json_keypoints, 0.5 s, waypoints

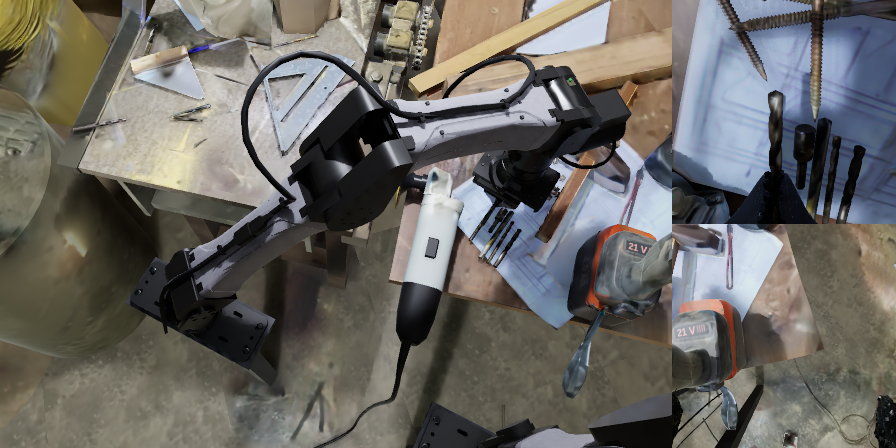R 273 -394 302, 44 2 -90, -1 -100 -2, 94. L 346 -93 53, 1 1 -100, -14 -99 -1, 5. Camera -70 -31 801, 33 17 -93, 46 -89 0
{"right": {"points": [220.0, -396.2, 409.7, 273.6, -337.4, 303.4, 272.5, -451.4, 300.9]}, "left": {"points": [344.1, -93.5, 172.7, 344.1, -105.3, 52.6, 347.6, -80.5, 52.8]}}

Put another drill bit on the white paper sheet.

{"right": {"points": [219.8, -396.1, 409.9, 273.5, -337.2, 303.6, 272.4, -451.1, 301.0]}, "left": {"points": [338.7, -98.3, 151.9, 337.2, -107.3, 31.8, 340.2, -87.6, 32.0]}}
